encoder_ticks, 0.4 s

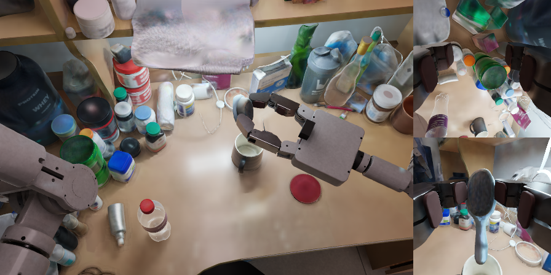R joints -4 59 94 98 -84 -91 -13, 514 -115 272, 60 80 3, 80 -60 -1, 43. L joints 12 108 63 101 -121 143 -40, 441 436 249, 28 0 -96, 96 -2 28, 102. Camera 71 50 991, 46 -7 -88, -15 -99 0
2006,2721,3115,3164,1088,1012,1898,43,2182,3274,2769,3197,672,3673,1598,102

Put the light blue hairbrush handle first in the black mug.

1957,2727,3123,3121,1089,996,1903,42,2182,3274,2769,3197,672,3673,1598,102
